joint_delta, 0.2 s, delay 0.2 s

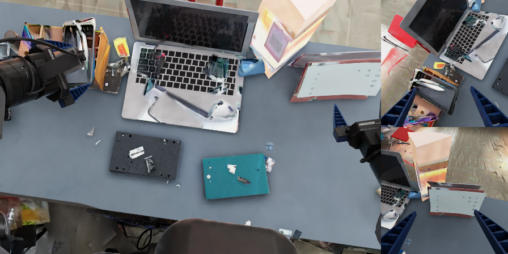R joints -1 -28 -24 -127 133 -71 75, 437 -316 270, 79 21 -57, 27 -96 3, 101. L joints -15 44 14 -101 -112 -78 -31, 455 319 230, 55 -40 -73, -79 -53 -30, 92. Camera 143 12 1163, 22 3 -98, 14 -99 0

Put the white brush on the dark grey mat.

L294590300724530441873477
